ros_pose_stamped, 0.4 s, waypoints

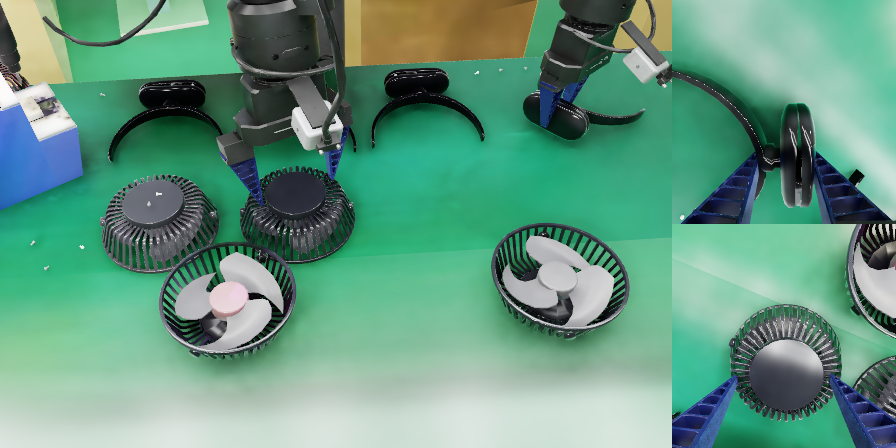R 400 -20 58, 24 10 -97, 39 -92 1, 94. L 255 353 23, 14 -7 -99, 65 -75 14, 49. Camera 972 -6 624, -67 4 -75, 7 100 -1
right_pose: {position: {x: 0.3997, y: -0.0204, z: 0.0578}, orientation: {x: -0.972, y: -0.196, z: -0.130, w: 0.024}}
right_gripper: {position: 0.0936}
left_pose: {position: {x: 0.2553, y: 0.3529, z: 0.0230}, orientation: {x: 0.934, y: 0.348, z: 0.052, w: 0.054}}
left_gripper: {position: 0.0488}

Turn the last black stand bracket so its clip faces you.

right_pose: {position: {x: 0.4583, y: -0.0505, z: 0.0994}, orientation: {x: -0.976, y: -0.160, z: -0.143, w: 0.021}}
right_gripper: {position: 0.0584}
left_pose: {position: {x: 0.2436, y: 0.3493, z: 0.0422}, orientation: {x: 0.983, y: 0.176, z: 0.042, w: 0.041}}
left_gripper: {position: 0.0339}
